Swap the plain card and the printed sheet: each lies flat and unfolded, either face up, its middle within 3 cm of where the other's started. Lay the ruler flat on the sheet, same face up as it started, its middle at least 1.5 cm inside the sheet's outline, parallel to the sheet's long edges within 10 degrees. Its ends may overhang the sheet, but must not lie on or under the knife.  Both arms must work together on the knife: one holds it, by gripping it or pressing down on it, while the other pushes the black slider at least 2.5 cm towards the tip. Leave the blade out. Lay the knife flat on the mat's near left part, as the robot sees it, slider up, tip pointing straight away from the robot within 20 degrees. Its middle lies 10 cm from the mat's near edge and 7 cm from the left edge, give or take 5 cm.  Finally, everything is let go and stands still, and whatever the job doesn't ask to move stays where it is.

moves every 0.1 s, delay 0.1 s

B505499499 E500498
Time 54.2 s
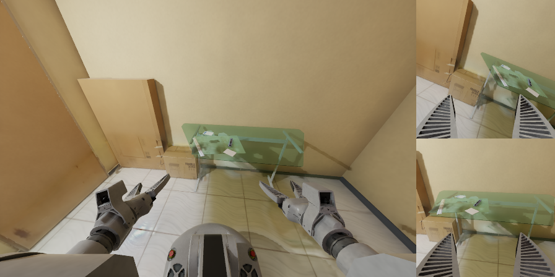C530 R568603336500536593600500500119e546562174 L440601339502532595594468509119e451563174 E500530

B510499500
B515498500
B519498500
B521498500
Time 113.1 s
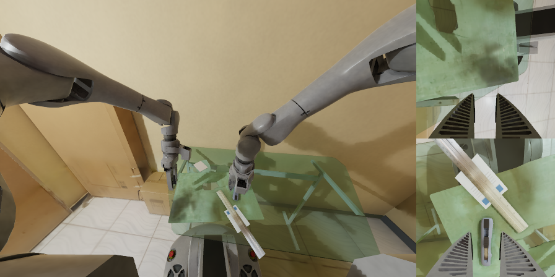C530 R535635348504598518404499527055e595497312 L455629350499596473491473404041e426493317 E500530

R499525502500501500493 L500500500496485498493
R499527500 L498501499495481498486
R500523498 L498502497495481498486
R502517498 L498501497495481498486
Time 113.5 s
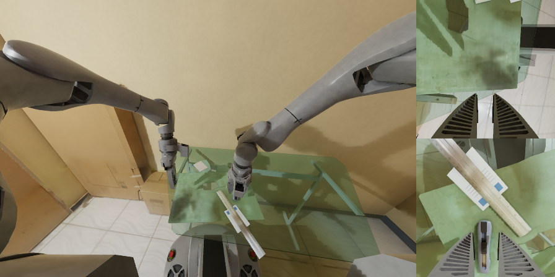C530 R534642350504598518404499527047e593501314 L455629351508595469509469405025e424495317 E500530

R503514498 L498501498495480497488
R503510499 L498502498494480497490
R503508499 L498503499494481498493e496508501
R503505499499500499493 L499502498494481498500e496506500
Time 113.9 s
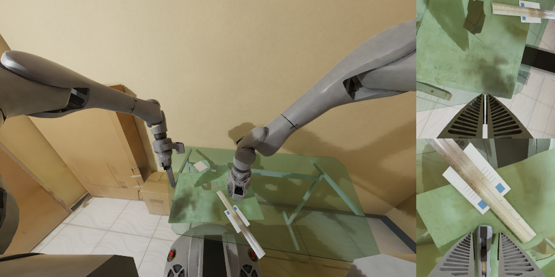C530 R534646349504598518404499527047e592504316 L456629351521592467532461413002e421499317 E500530

R503503499499500499493 L497502499495481498500
R503502497499500499486 L497502498495481498500
R502502496499500500486 L497502498495481498500
R502502496499500500486 L498502498494481498500
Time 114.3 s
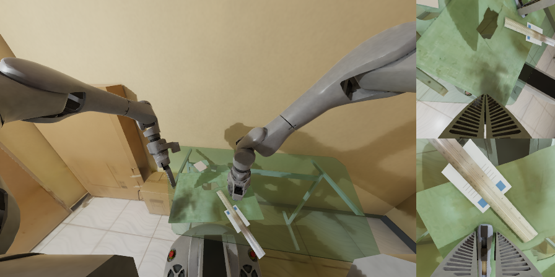C530 R535647350505598518404500528032e592504316 L456629351533589468551454427000e418501316 E500530

R501502496499500500486 L497502498494481498500
R501497497499500500486 L497502498494481498500
R501492497499500500493 L497502498494481498500
R501489498500500500493 L498502497495485498500
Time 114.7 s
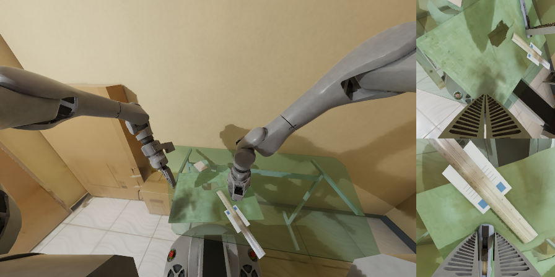C530 R535646349505598517404500528029e592504316 L457628352544585472566448446000e413504315 E500530

R501488503501500500493 L497502497497490499500
R501490503 L498501497498494500500
R500491503 L499501496498495500500
R500492503 L500501496498495499500
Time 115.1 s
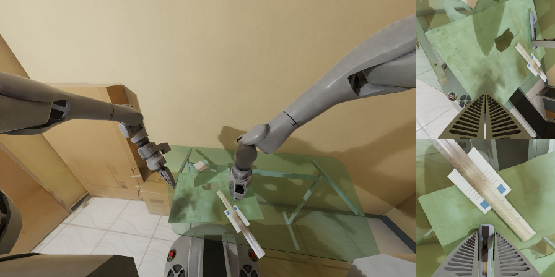C530 R535643348505598517404500527029e593502315 L456629352549584476572445457000e410506313 E500530

R499491503 L500501496497495499500
R499491503 L500501497497495499500e500500500
R498493503e504501498 L499501498498497500500
R498495503e503502499
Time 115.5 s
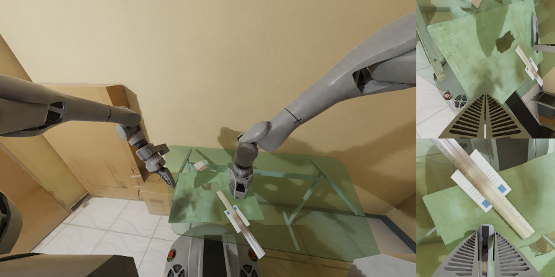C530 R536641348505598517404500528029e594500314 L456629351552582476574443463000e409506313 E500530

R497497502
R497498502
R497498502
R498498503
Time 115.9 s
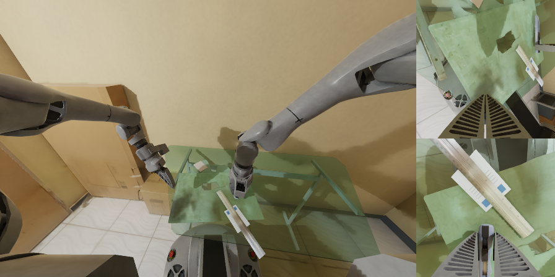C530 R536641348505598517404500528029e594501314 L456629351552582476574443463000e409506313 E500530

R498498502
R499499502
hold
hold
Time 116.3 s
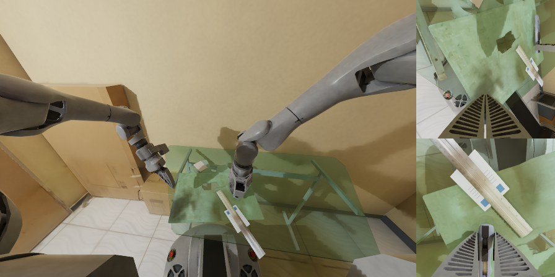C530 R535640349505598517404500527029e594501314 L456629351552582476574443463000e409506313 E500530

hold
R485500497500499500490
R471500493500497500490
R469502490500496500490
R470503489500495499490
R467502488499495499490
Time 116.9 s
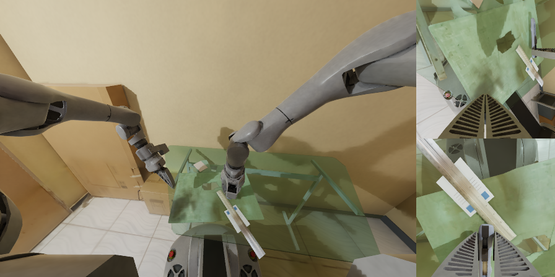C530 R524640347503598518403499523029e588502317 L456629351552582476574443463000e409506313 E500530

R465502488499495499490
R479503493e486510507
R479503492500497500490e487512506 Le505495502
R471502491500497500490 Le505495502
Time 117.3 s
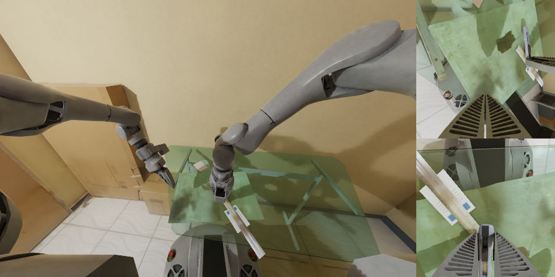C530 R513640343503598518401500517029e579505321 L456629351552582476574443464000e409506313 E500530

R464502490500496500490 L501498502
R478503492
R479503492499497500490 L499502497
R471502491499496500490 L499502498
